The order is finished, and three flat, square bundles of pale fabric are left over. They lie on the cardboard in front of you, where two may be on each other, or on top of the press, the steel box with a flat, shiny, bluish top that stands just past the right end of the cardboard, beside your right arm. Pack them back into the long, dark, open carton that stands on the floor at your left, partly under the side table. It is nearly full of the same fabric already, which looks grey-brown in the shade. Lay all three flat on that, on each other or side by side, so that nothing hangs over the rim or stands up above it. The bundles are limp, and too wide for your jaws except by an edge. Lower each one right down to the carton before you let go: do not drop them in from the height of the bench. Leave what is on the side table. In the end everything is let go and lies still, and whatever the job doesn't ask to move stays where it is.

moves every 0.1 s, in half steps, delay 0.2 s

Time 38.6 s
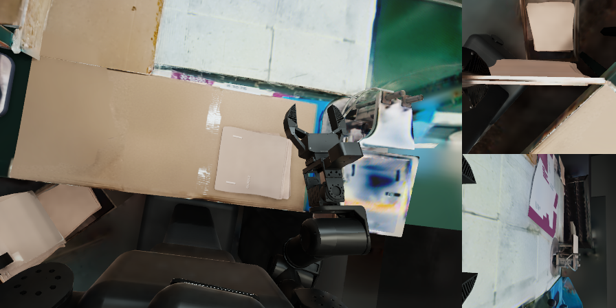C598 R568656287498530595600502501094e564681166 L384684187521597513582475552007e400545173

L476624498484494523494
L474624496484496523494
L472608496486498521494
L476594494488498517494
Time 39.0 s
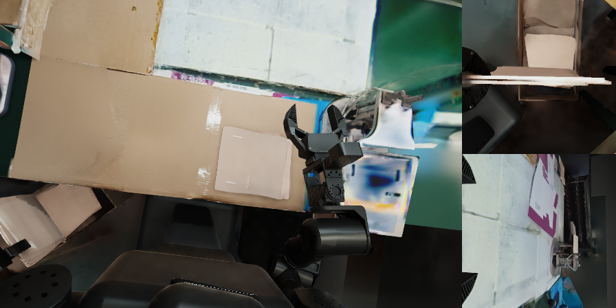C598 R568656287498530595600502501094e564681166 L378710186501600501582499557007e380562177

L476576494491500515494
L482562494491500511494
L484544495493500507494
L488530497495500506494
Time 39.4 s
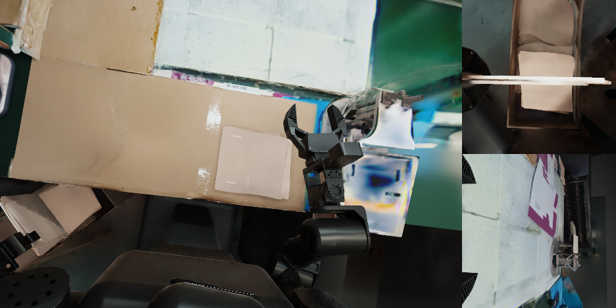C598 R568656287498530595600502501094e564681166 L374727185490599493581512557007e369579182

L490514495
L496504498
L496500498
L496500498
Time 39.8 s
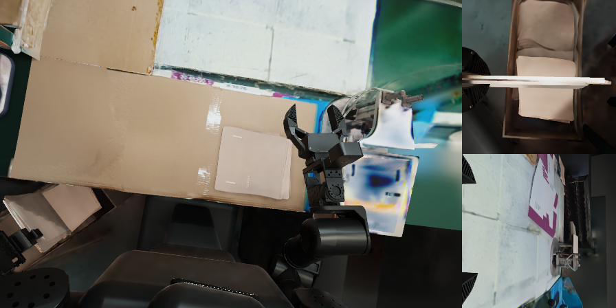C598 R568656287498530595600502501094e564681166 L372731185488599491581515557007e366585184

L496500498
hold
hold
hold
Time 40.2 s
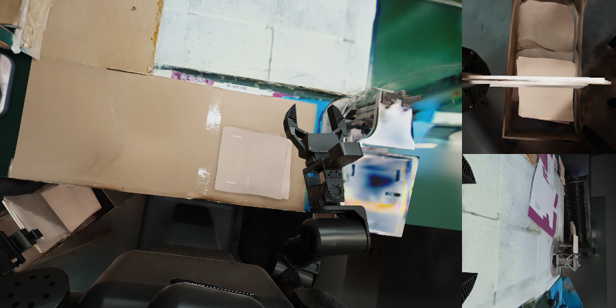C598 R568656287498530595600502501094e564681166 L372731185487599491581515557007e366586184

hold
L489516491500500502494
L477532482502500504494
L464550473501500506494
L455560464499500508494
L449568459499502510494
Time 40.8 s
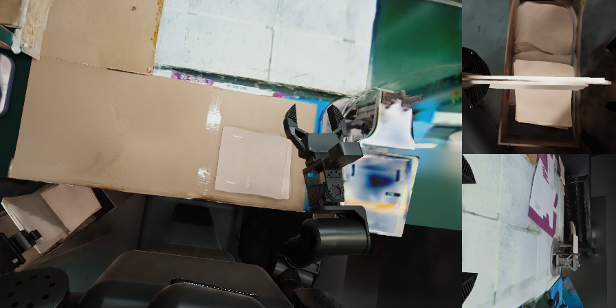C598 R568656287498530595600502501094e564681166 L367737182485598492580517557007e365592187

L446572457499502510494
L446572455499502510494
L444572457499502510494
L461568466497502510494
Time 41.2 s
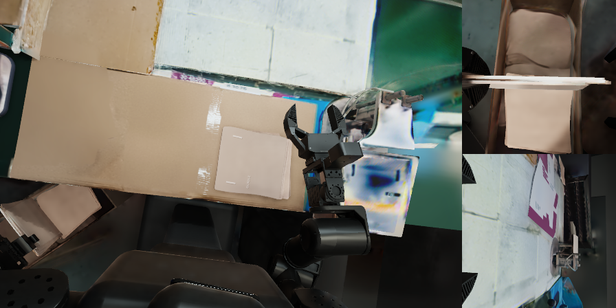C598 R568656287498530595600502501094e564681166 L357752175478597493579522557007e364609193

L474562478497502510494
L508554503497502508494
L529546517495502510494
L557546537495500508494
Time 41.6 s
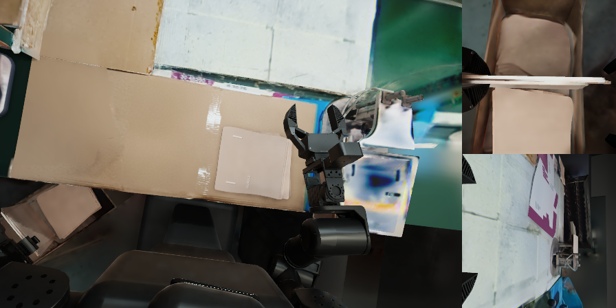C598 R568656287498530595600502501094e564681166 L352765171470595491578529556007e367626200

L572546552495500506494
L575552559495500506494e527554518
L574558555495500506494e533562517
L564564546495500506494
